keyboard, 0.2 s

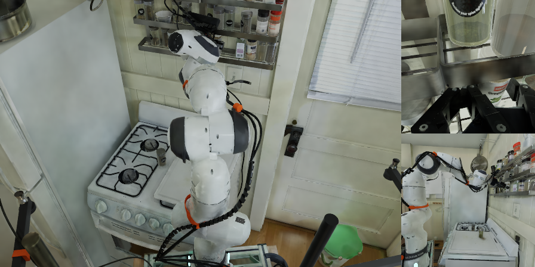R 68 656 1288, 44 39 81, 87 3 -49, 43. Camera 1236, 0 68 73, 100 0 0

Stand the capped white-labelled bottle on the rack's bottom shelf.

> d1 x39
